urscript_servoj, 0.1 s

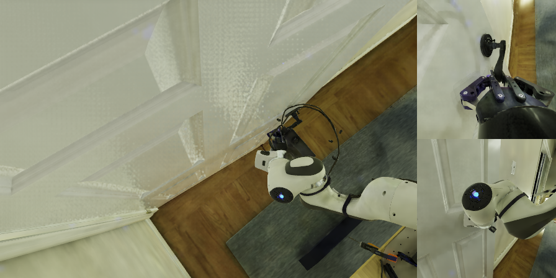R joints 24 48 -1 -87 -63 128 -21, 730 152 63, 43 -59 -68, -88 -13 -45, 22. Camera 715 532 1284, 14 -12 -98, -65 -76 0
servoj([0.4139, 0.8361, -0.0219, -1.5211, -1.0934, 2.2332, -0.3725])
rq_move(191)

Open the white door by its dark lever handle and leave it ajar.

servoj([0.3692, 0.6878, 0.0244, -1.7548, -1.0552, 2.3668, -0.2599])
rq_move(255)
